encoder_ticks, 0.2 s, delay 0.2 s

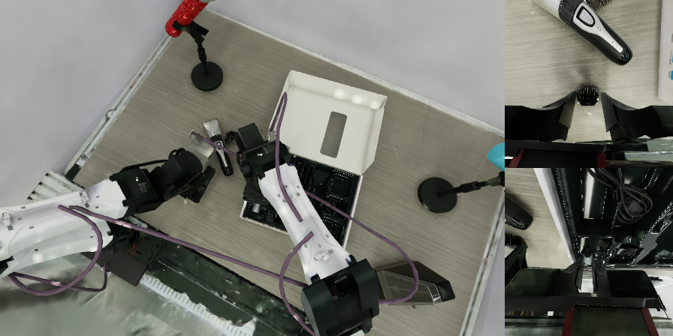R joints 51 131 113 -73 1 42, 240 33 65, 0 -1 -100, 17 -99 1, 18. L joints -29 66 26 -19 -13 -19, 215 215 31, 53 -5 -84, -10 -100 0, 55. Camera 144 -3 770, 23 13 -97, 47 -88 -1
2632,3538,3329,1221,2056,2527,18,1723,2804,2344,1830,1904,1827,55

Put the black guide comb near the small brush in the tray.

2632,3538,3329,1221,2056,2525,18,1726,2804,2331,1832,1910,1837,42
